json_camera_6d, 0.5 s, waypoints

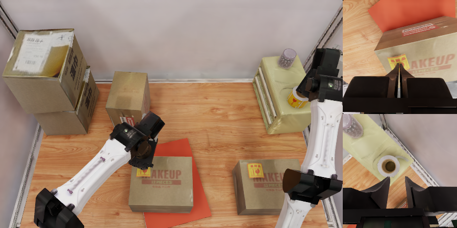R 466 -70 882, 50 -12 86, 75 56 -36, 37. L -91 173 901, 7 31 95, 97 20 -13, 0. Camera 1027, -1 -49 -87
{"right": {"position": [0.466, -0.070, 0.882], "rotation": [0.433, -0.823, -0.369, 0.749, 0.556, -0.360], "gripper": 0.037}, "left": {"position": [-0.091, 0.173, 0.901], "rotation": [0.236, -0.928, 0.287, 0.970, 0.205, -0.134], "gripper": 0.000}}

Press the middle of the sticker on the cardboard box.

{"right": {"position": [0.466, -0.070, 0.882], "rotation": [0.433, -0.823, -0.368, 0.749, 0.555, -0.361], "gripper": 0.038}, "left": {"position": [-0.093, 0.182, 0.911], "rotation": [0.236, -0.925, 0.297, 0.970, 0.203, -0.136], "gripper": 0.000}}
